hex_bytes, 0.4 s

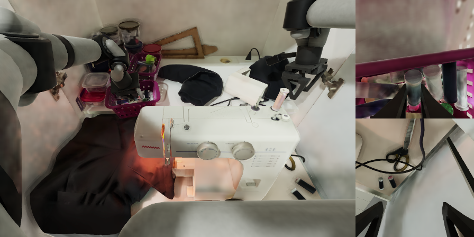R 369 333 430, 14 96 -25, 81 4 58, 70. L -175 434 544, 16 93 32, 97 -20 10, 15. Base. Camera 558, -1 72 69, 100 1 0

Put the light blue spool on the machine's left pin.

80080080080080080039282F83375F7E17FF7F7FFF800800800
